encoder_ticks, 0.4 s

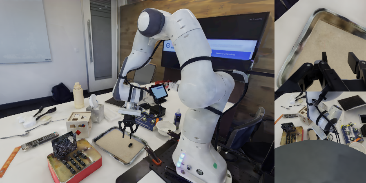R joints -7 36 2 -134 36 146 12, 386 19 98, -28 39 -88, 80 60 1, 42. Camera -131 487 664, 65 -68 -35, -70 -71 6
1969,2457,2068,518,2463,3714,2186,42

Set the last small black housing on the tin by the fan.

1842,2569,2065,638,2502,3580,2166,42
